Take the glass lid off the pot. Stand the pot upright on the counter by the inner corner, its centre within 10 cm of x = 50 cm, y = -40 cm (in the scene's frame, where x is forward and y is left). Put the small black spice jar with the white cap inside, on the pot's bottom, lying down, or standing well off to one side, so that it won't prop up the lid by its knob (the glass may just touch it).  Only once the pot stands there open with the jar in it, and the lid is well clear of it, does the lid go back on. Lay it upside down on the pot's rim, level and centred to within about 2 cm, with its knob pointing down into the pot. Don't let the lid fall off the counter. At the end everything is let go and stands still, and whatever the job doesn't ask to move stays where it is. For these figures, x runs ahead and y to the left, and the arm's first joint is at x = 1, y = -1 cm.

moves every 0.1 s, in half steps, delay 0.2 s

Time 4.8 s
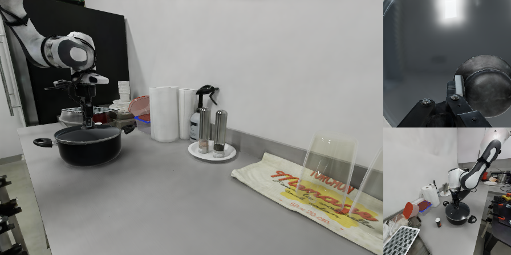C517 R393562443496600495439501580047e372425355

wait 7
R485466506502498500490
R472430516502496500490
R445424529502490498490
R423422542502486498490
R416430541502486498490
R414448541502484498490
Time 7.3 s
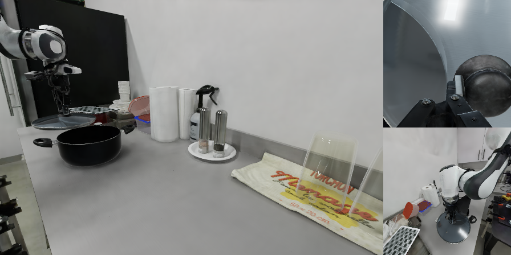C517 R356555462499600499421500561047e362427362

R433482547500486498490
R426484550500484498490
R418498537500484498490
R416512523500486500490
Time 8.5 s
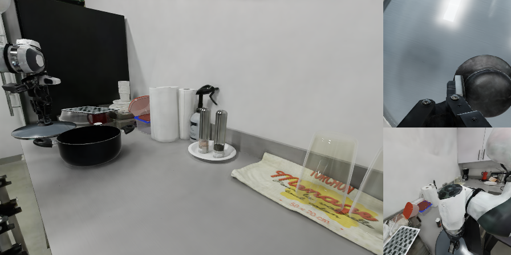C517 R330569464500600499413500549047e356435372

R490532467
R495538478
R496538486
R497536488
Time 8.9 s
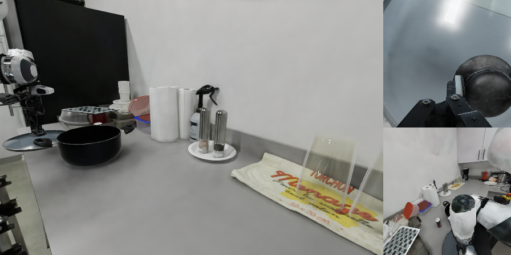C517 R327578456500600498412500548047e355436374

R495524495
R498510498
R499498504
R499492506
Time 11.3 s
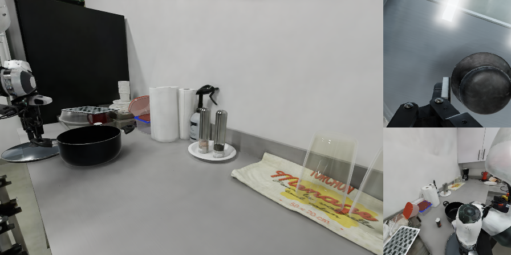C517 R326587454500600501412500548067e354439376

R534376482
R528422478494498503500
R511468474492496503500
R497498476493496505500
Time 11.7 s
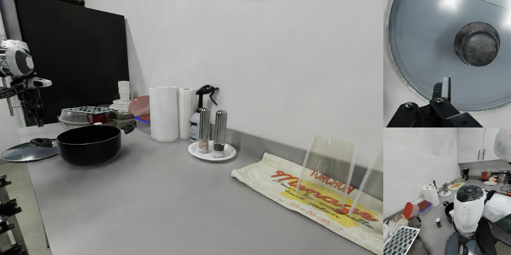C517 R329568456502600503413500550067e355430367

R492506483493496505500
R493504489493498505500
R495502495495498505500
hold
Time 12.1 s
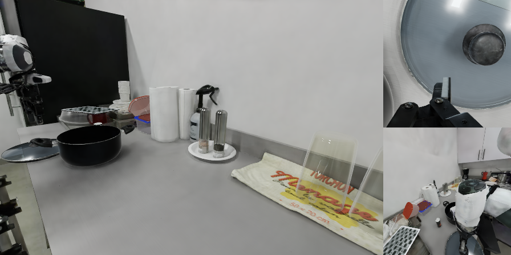C517 R330566454502600502413501549067e355427364

hold
R499500504
R499500504
R499500506
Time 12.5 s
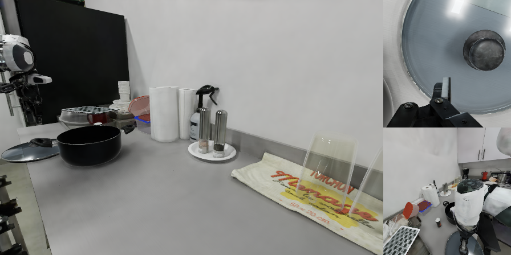C517 R330566453500600500412500548067e356427364

R499502506
R499502504
R499504504
R500502502
hold
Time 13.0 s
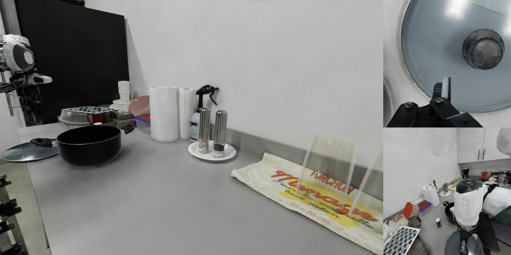C517 R330566453500600500412500548067e356427364

hold
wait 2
R551484520500508498500e512498497
R666450556500526498500e543496487
R778414576500542498500e570494477
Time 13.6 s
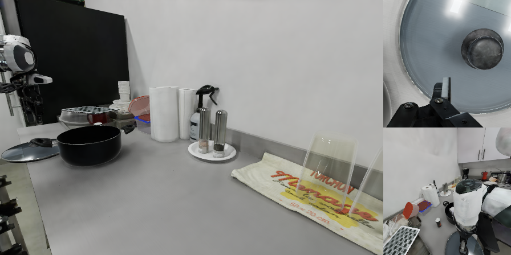C517 R330566453500600500412500548067e356428365

R746422562502536500500e562494478
R715428539502530500500e553492475
R606456513502516500500e524492483
R533476502500508500500
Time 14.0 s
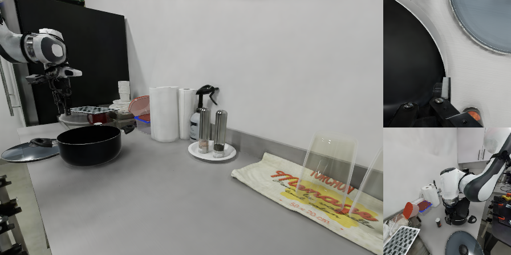C517 R363557463500600500422500563067e364428363

R496486497
R487492496
R491492495
R495492495
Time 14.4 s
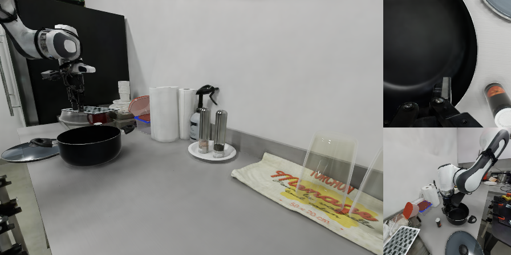C517 R372554464499600500425500566067e367428362

R499492494
R501492494
R503494494
R501498494
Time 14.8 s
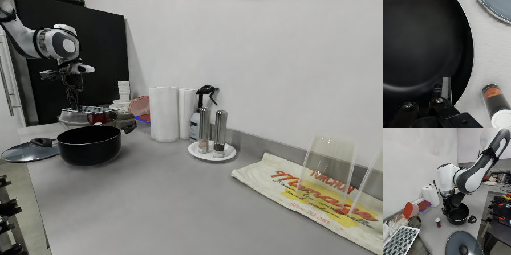C517 R371553464499600500425500566067e367427362

R501500494
R501502494
R502502498
hold
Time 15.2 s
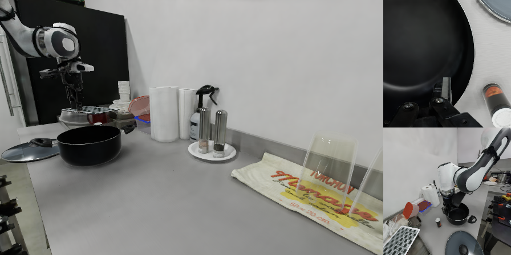C517 R371552464500600500425500567067e367427361

hold
hold
hold
R498528502500500500482
R498554502500500500482
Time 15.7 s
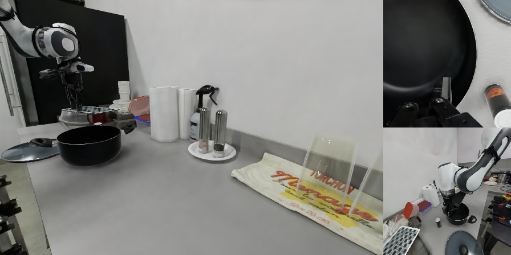C517 R372553463500600499426500567067e367427361

R499580504502500500485
R499600508502498500495
R501604510
R502598512
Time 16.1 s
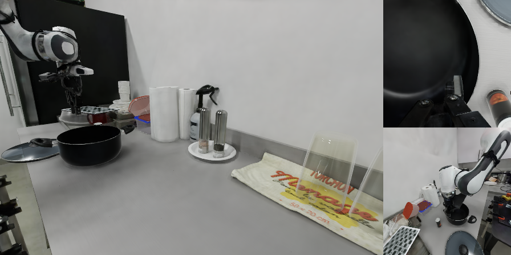C517 R371557462500600499426500567049e367428363

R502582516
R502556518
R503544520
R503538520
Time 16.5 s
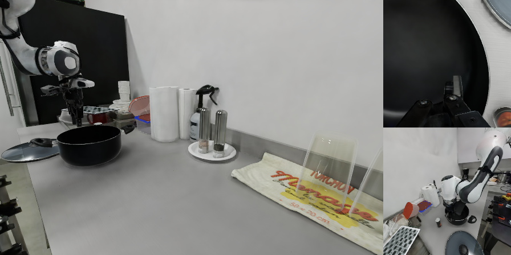C517 R371570461499600499426500567050e368433368

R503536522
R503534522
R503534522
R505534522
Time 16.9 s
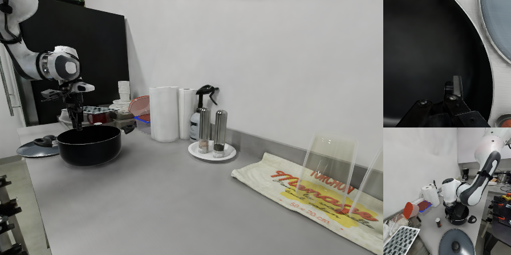C517 R371573461499600499426500567050e369435369

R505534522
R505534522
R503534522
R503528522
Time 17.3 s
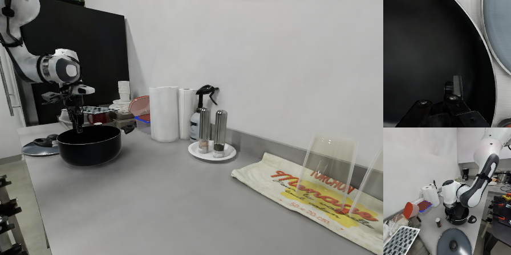C517 R371576461499600499426500567050e369436371

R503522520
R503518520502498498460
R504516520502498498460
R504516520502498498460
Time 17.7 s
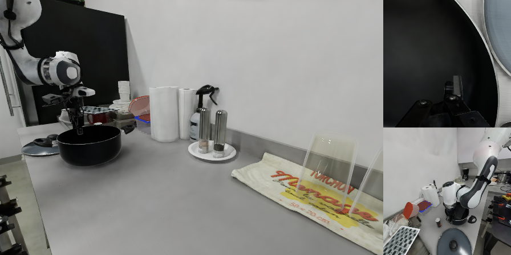C517 R371578461499600499426500567050e369437372

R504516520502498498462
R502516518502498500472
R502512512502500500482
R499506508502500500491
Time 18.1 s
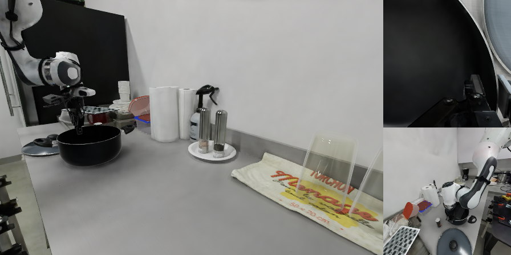C517 R371578462500600499426501567018e369438372

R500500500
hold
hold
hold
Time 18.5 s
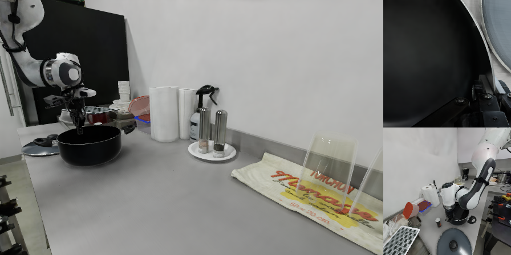C517 R371579464500600500425500567003e370439373

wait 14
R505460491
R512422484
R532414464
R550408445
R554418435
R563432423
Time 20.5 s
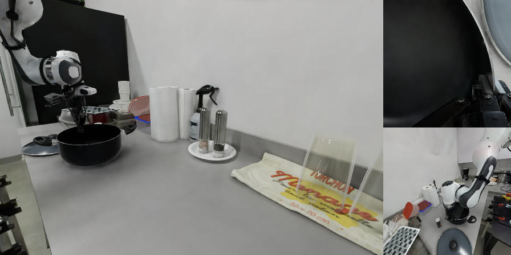C517 R373576463501600501426500568003e370437371

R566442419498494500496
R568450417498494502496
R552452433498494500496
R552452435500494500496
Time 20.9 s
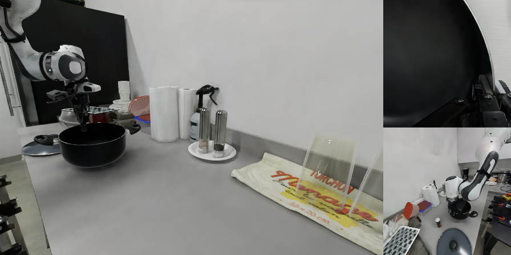C517 R381573455500600500427500569004e372432366

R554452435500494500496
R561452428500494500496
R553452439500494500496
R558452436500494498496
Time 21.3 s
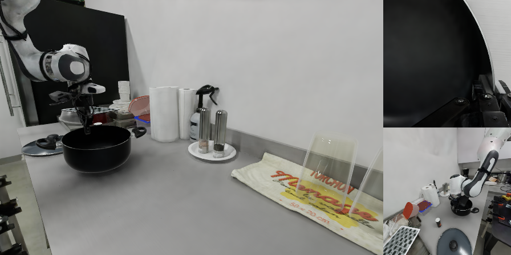C517 R391573445500600500427500569004e375429360

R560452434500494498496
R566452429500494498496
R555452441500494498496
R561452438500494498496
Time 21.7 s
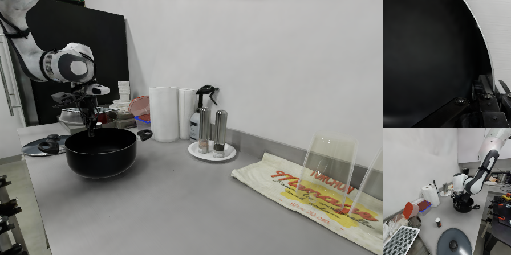C517 R399572437499600500427500569004e377427356

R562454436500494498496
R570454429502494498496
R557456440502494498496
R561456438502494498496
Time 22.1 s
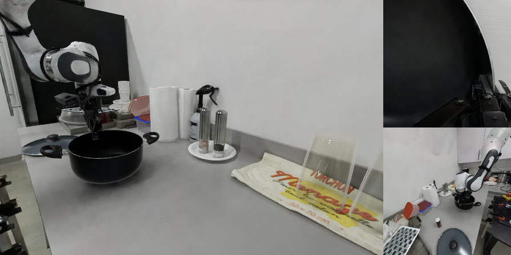C517 R407572429499600499427500569004e378425352

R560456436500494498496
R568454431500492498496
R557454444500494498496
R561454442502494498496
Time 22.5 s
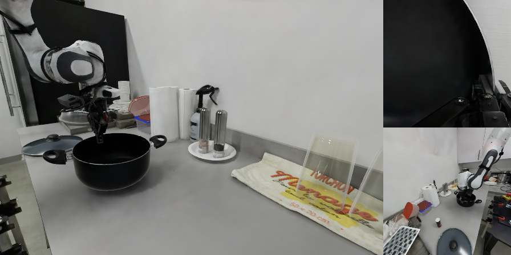C517 R415572420499600500427500569004e380423348

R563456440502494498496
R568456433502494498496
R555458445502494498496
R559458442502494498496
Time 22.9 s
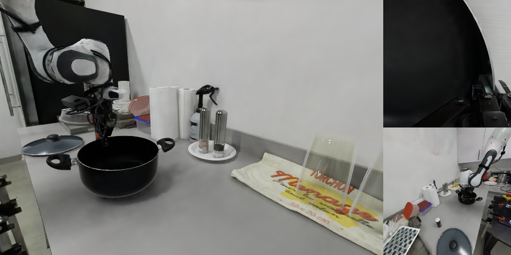C517 R424571411499600499427500569004e382423344

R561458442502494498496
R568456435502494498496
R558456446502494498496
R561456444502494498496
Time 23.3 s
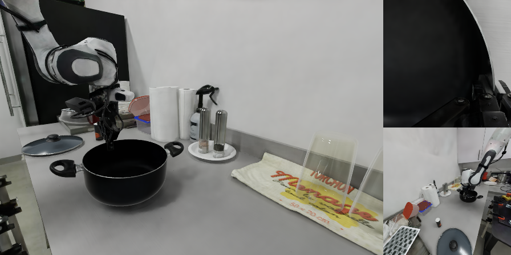C517 R431572404499600499427499569004e383422341

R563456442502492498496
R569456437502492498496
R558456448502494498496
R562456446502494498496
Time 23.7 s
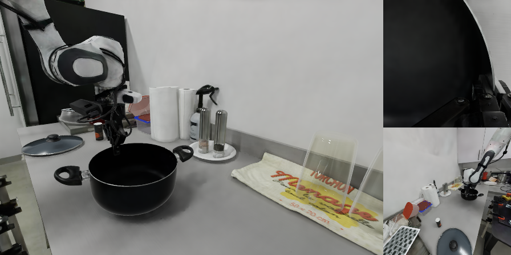C517 R441571394499600499427499569004e386422338

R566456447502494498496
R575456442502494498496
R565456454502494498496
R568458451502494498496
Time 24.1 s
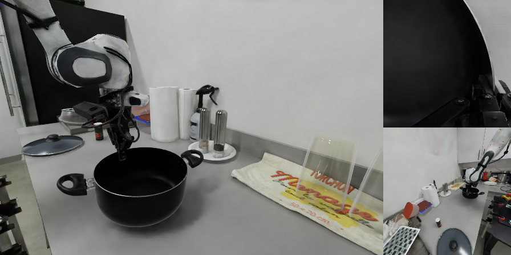C517 R448571385499600499427500569004e387422335

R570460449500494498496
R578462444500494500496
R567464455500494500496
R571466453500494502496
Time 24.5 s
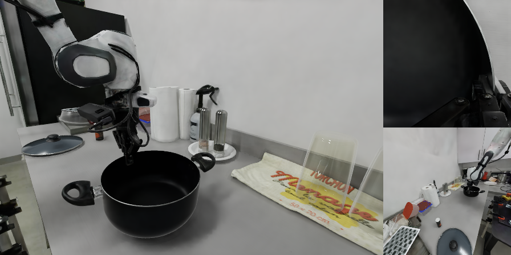C517 R457570377500600500427500569004e389422332

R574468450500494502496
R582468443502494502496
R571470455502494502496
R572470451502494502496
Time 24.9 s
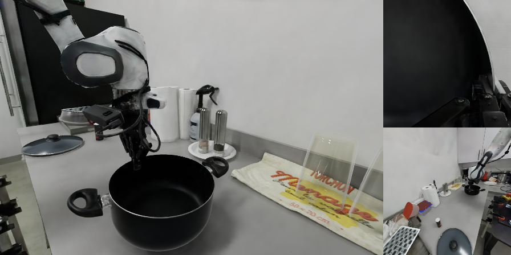C517 R464570370500600499427501569004e391423330

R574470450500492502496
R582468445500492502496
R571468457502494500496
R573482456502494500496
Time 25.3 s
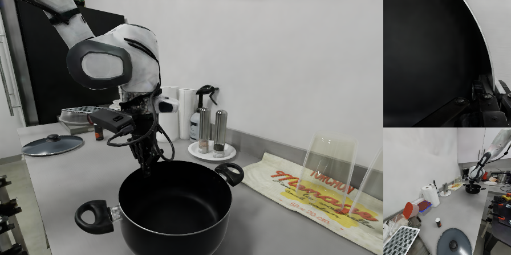C517 R473570360500600499427500569004e395425328

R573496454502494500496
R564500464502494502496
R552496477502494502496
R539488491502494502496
